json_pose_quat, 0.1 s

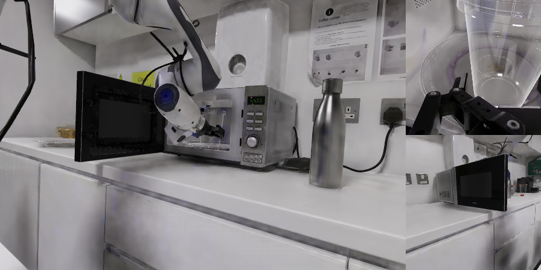R 718 53 89, 92 25 -31, 26 -97 0, 88. Camera -28 -469 131, 80 59 -4, 60 -80 5
{"arm": {"position": [0.718, 0.053, 0.089], "rotation": [0.078, -0.803, -0.106, -0.581], "gripper": 0.088}}

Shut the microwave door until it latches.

{"arm": {"position": [0.653, 0.034, 0.104], "rotation": [0.079, -0.799, -0.106, -0.587]}}
